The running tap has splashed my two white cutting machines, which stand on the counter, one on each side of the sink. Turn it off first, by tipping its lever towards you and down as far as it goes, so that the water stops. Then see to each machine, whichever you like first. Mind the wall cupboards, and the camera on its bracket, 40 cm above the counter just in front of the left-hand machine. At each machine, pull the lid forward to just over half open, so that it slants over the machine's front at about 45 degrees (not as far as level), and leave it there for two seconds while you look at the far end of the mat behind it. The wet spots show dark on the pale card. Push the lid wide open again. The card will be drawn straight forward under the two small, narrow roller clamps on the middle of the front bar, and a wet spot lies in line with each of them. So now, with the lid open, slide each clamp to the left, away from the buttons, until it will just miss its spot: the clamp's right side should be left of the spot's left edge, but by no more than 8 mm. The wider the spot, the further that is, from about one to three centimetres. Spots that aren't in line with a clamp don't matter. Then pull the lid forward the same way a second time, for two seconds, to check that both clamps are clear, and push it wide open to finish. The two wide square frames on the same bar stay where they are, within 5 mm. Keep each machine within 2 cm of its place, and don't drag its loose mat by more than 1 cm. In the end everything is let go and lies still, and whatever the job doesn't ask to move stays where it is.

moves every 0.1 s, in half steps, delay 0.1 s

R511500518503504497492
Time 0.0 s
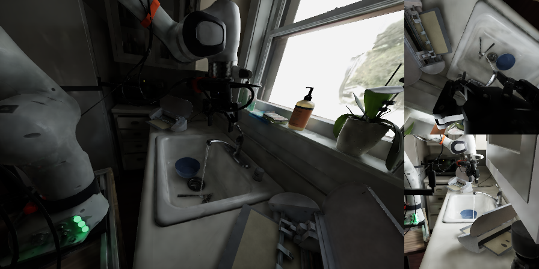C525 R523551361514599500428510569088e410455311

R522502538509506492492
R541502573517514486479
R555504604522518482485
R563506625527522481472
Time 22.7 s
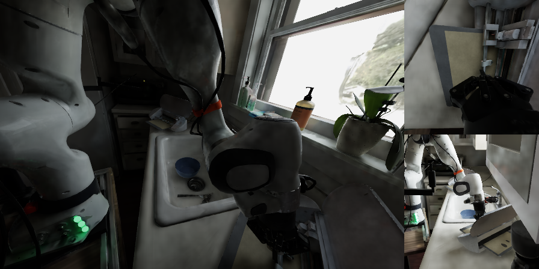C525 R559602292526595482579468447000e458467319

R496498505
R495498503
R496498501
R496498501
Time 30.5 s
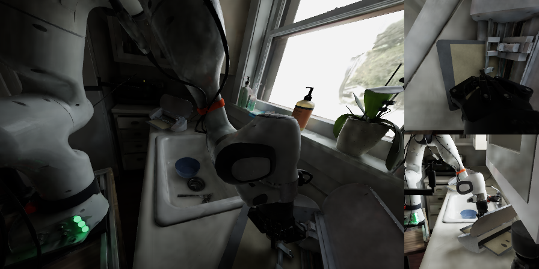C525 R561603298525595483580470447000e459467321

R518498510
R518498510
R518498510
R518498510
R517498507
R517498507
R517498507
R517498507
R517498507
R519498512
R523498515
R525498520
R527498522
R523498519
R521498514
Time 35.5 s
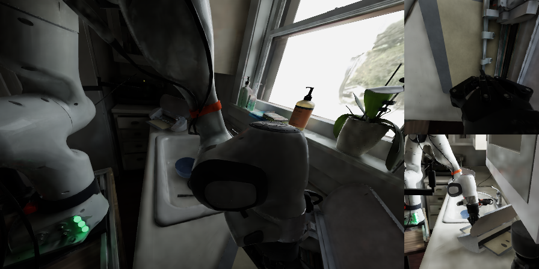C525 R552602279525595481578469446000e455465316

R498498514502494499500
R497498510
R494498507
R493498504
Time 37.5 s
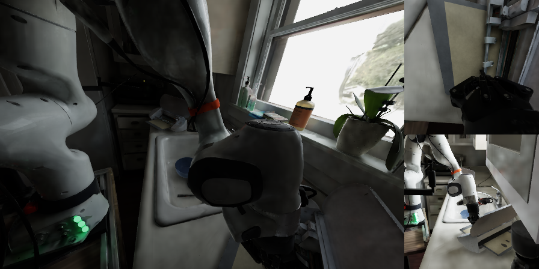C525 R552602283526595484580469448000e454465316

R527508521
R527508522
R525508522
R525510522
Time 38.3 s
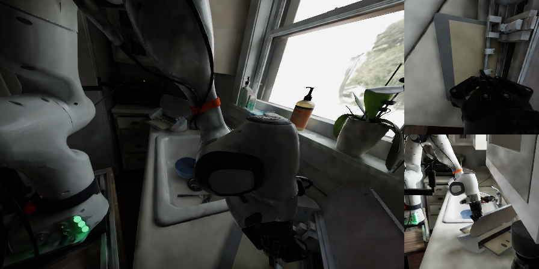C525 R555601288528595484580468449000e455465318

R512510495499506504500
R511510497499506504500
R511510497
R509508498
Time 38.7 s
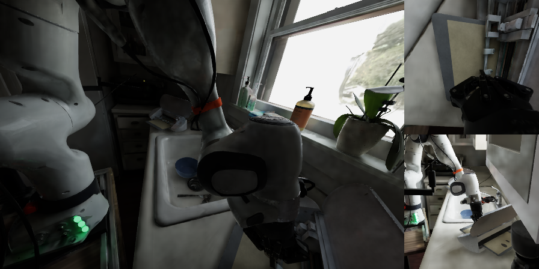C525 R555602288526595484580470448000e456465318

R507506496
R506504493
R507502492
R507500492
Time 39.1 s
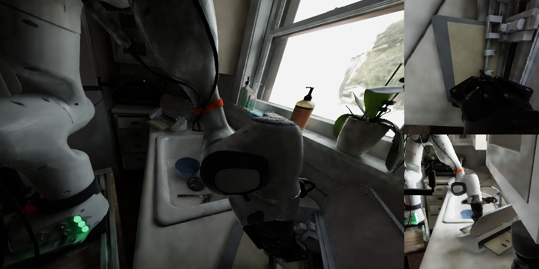C525 R555603289525595484579470447000e456466319

R507500492
R507500492
R507500492
R507500492
R507500492
R512502495
R515502498
R518502503
R521502508
R522502511
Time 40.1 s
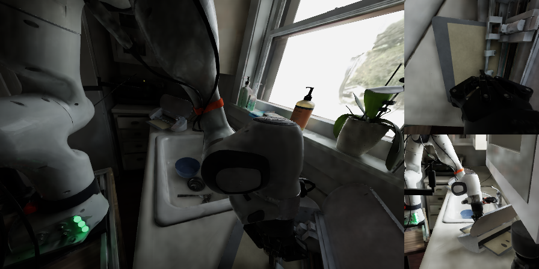C525 R556603290524596484579471447000e457466319

R522500511
R522500511
R522500509
R522498509
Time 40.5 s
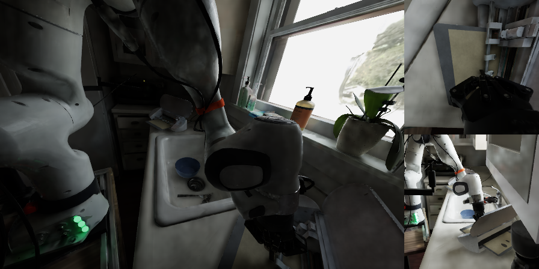C525 R557603292524596484579471447000e458467320

R522498511
R522498511
R522498511
R519498506
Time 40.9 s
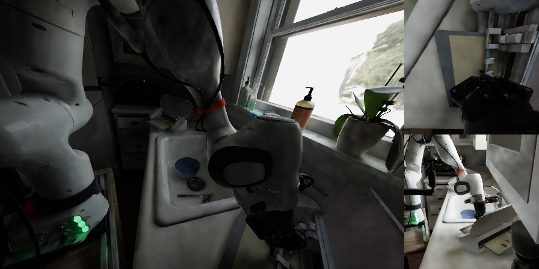C525 R559603294524596484579471447000e458467321

R515498500
R512498495
R511498493
R511498493
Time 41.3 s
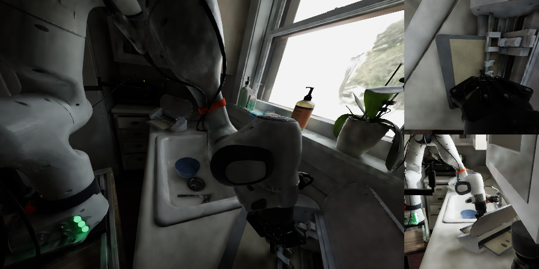C525 R559603295524596484579471447000e458467321

R511498493
R511498493
R511498493
R511498493
R511498493
R511498493
R511498493
R511498493
R507498490
R506498487
R503498482
R500498479
R499498475
R496498472
R496496472
R496498472
R496496472
R496496472
R496498472
R496496472
R496496472
R496496472
R496498472
R496498472
R496496472
R496496472
R496496472
R494496471
R493496469
R491496466
R489496466
R490496464
R490496464
R489496466
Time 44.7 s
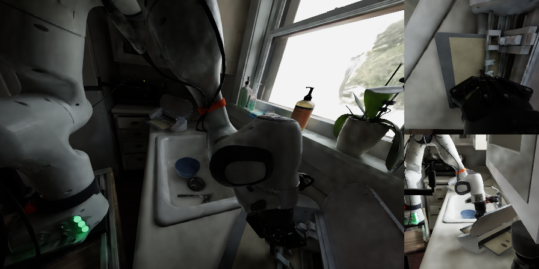C525 R559603294524596483579471446000e458467321

R491496468
R493496469
R494496471497496497500
R494496471499496498500
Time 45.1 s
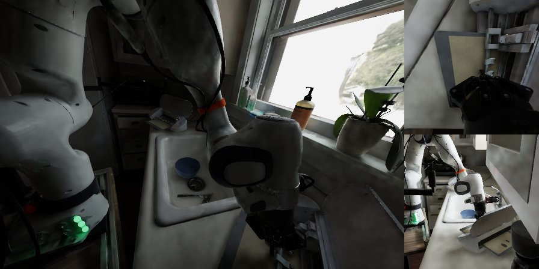C525 R559603294524596483579471446000e458467321

R494496471499496498500
R494496471499496498500
R494496471499496498500
R494496471499496498500
R494496471497496497500
R494496471499496498500
R494496471499496498500
R494496471499496498500
R489488482499496498500
R482478490499496498500
R476468497497496497500
R471458506499496496500
R467422513
R460392522
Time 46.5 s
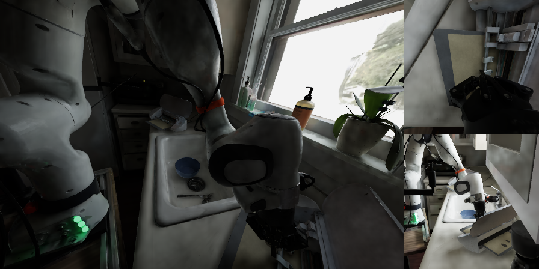C525 R559601293525595482579469447000e456466321

R464356525501496498514
R468332524501496496507
R494322515497496491527
R520320502494496486519
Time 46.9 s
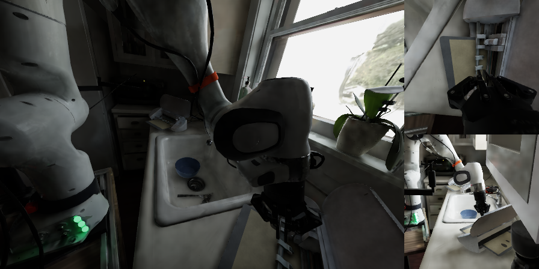C525 R559580295527594481578467447011e444460319

R542326492491498483540
R555334485489498482532
R571366473487498486535
R584392462489498488525
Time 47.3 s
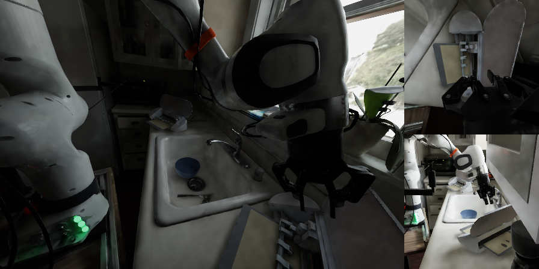C525 R569555293537590477574457449050e436458316

R597440447492498493515
R610482432492496498505
R600526431495496503500
R590556437494496505500
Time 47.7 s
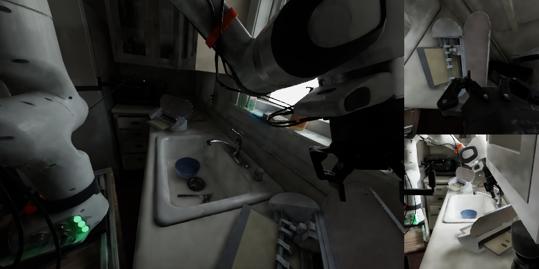C525 R581546287540588475572453449066e441459317

R561580455495496503500
R540590472
R522580483
R509564490501494498500
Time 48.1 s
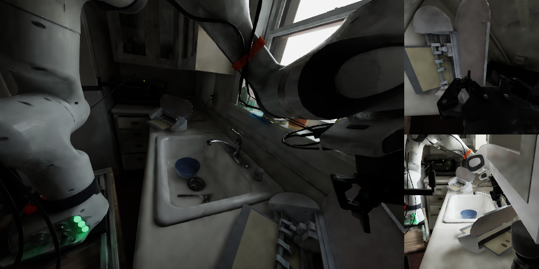C525 R590558281538588473573453450066e455465321

R502534492501494498500
R500510494503494497500
R479488508506494502485
R458474521510494507485
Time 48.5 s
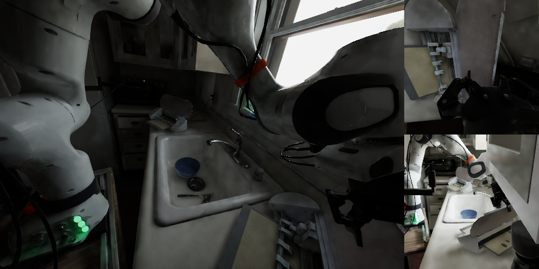C525 R591566280537588472573453450064e459468322

R432470538516494517484
R407468554522494525494
R391472566524494530500
R380482573526494533500
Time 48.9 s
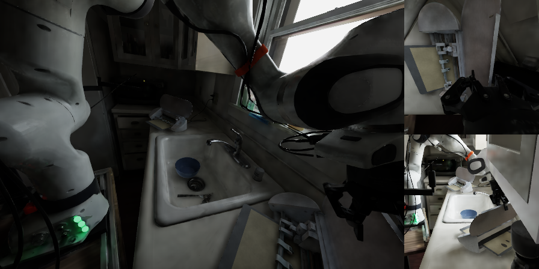C525 R586562283531592476576461448046e456466321

R380496573524494530500
R383506572524492526500
R396516563520492523500
R406520556520492518500
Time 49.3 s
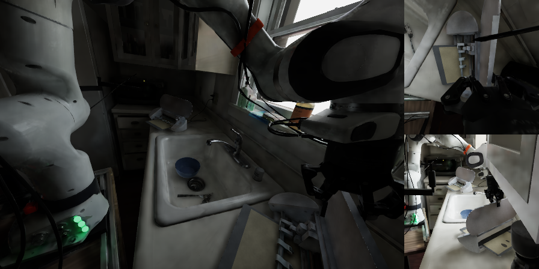C525 R574561291517597485580477444046e450463320

R418522545516494515500
R428522539515494513500
R441514531512494510500
R451508523508494507500
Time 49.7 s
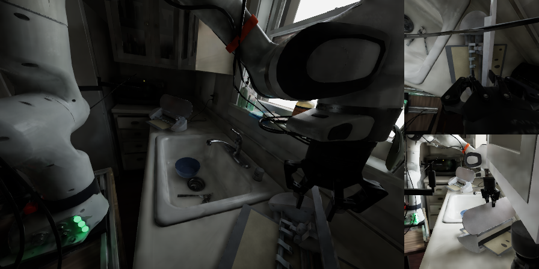C525 R566565296510599491581487443046e448462320

R461502518507494504500
R464498516506494502500
R466498515506494502500
R466496515506494502500
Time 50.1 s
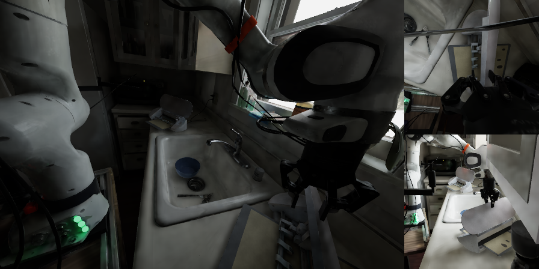C525 R565566297509599491582488443046e447461319

R469496512506494500500
R479494508504496499500
R487494502
R496498499
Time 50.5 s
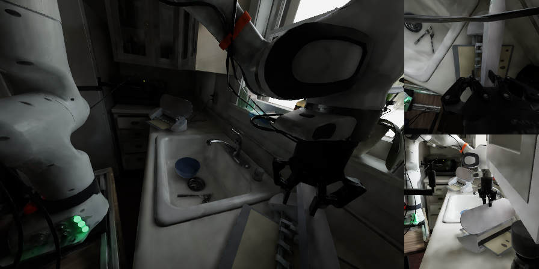C525 R561565299509599494583490445046e444460319

R504500495
R508504494
R510504495
R510504495
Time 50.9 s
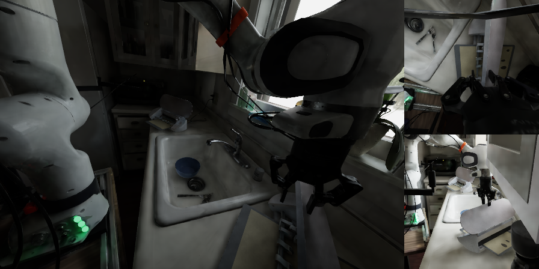C525 R560565299509599495583490445046e443460318

R510504495
R510504495
R509504497
R511502497
R509500497
R509500498
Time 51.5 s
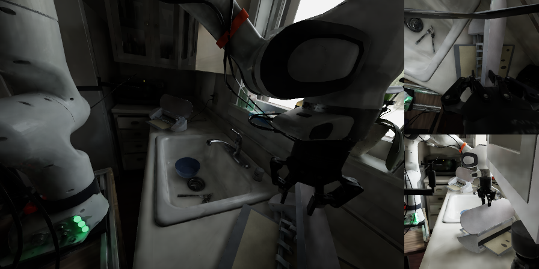C525 R561565299509599494583490445046e443460318

R507498498
R504496499
hold
hold
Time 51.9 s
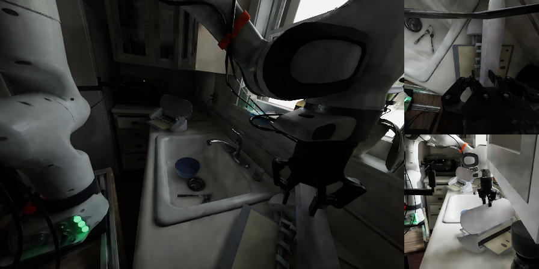C525 R562565299509599494583489445046e444460319

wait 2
R496500501
R496500501
R496500501
R496500501
R496500501
R496500501
R496500501
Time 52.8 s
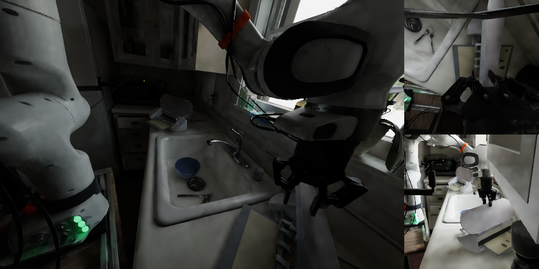C525 R562565299509599494583489445046e444460319

R496500501
R496500501
R496500501
R496500501
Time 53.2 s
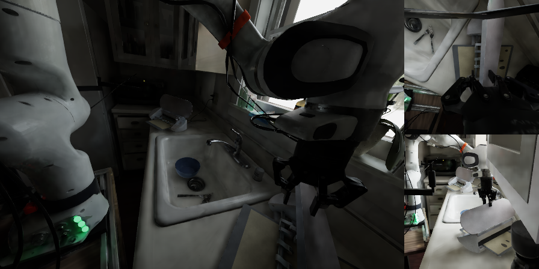C525 R562565299509599494583489445046e444460319

R496500501
hold
hold
hold
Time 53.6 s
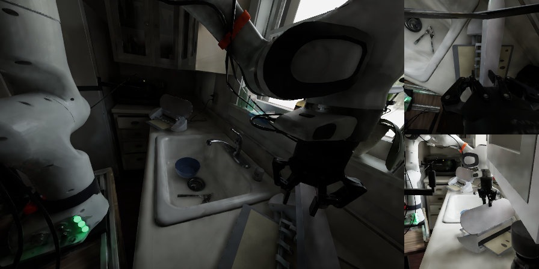C525 R562565299509599494583489445046e444460319

hold
hold
hold
hold
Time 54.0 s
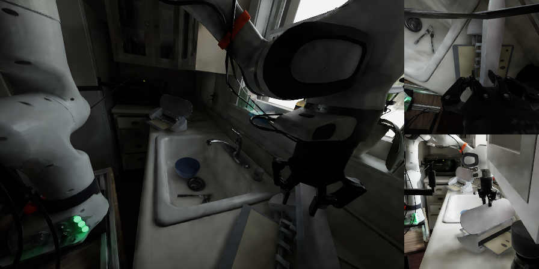C525 R562565299509599494583489445046e444460318

hold
hold
hold
hold
